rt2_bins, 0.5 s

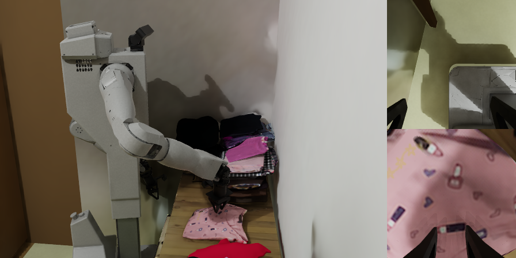R 431 -432 75, 1 16 -99, 88 48 8, 30. L 172 242 -208, 37 0 -93, 0 -100 0, 89. Base. Head -16 47. Camera 125 -1965 1026, 12 93 -34, 99 -13 0

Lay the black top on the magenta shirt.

0 129 131 181 129 131 128 97 128 128 128 128 128 128 3 128 128 128 128 128
